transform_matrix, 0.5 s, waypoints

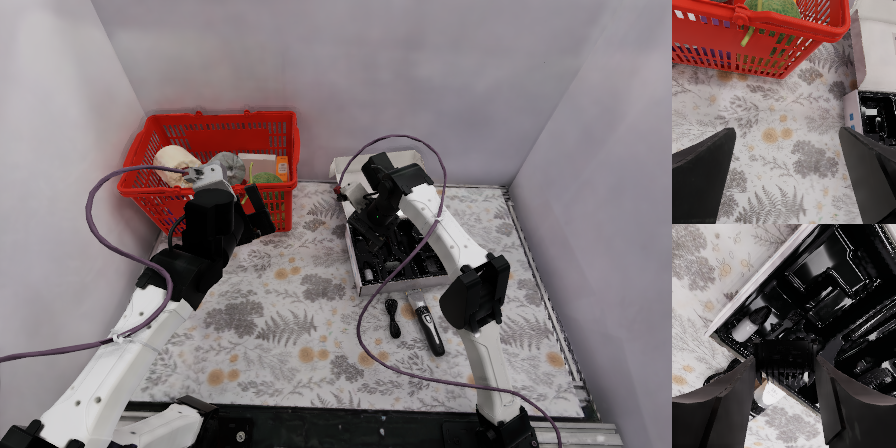R 425 -67 142, 18 26 -95, 83 -56 1, 47. L 356 222 302, 91 2 -41, 15 -95 28, 85. Camera -86 41 858, 62 -1 -79, 2 -100 2
right matrix: 0.528 0.829 0.183 0.425 0.787 -0.559 0.262 -0.067 0.319 0.006 -0.948 0.142; gripper: 0.047
left matrix: 0.377 0.152 0.914 0.356 0.320 -0.947 0.025 0.222 0.869 0.283 -0.406 0.302; gripper: 0.085

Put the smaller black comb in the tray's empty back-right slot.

right matrix: 0.858 0.298 0.418 0.521 0.272 -0.955 0.120 -0.194 0.434 0.010 -0.901 0.126; gripper: 0.001
left matrix: 0.379 0.152 0.913 0.356 0.319 -0.948 0.025 0.222 0.869 0.281 -0.408 0.302
